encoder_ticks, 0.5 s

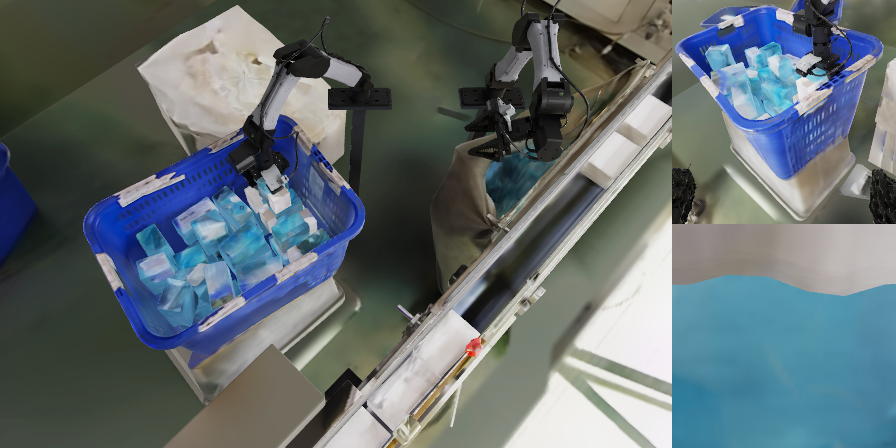R joints -49 132 82 -40 -1 -84, 259 -521 -155, 0 1 -100, 56 -83 -1, 94. L joints -3 108 102 -73 70 89, 366 43 200, 1 -94 -33, -98 5 -17, 85. Camera 1169 -313 1303, -46 1 -89, 1 100 0
1485,3553,2978,1596,2037,1088,94,2019,3280,3208,1216,2849,3063,85

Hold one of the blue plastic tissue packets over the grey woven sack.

1485,3555,2974,1603,2049,1088,94,2019,3280,3208,1216,2849,3063,84
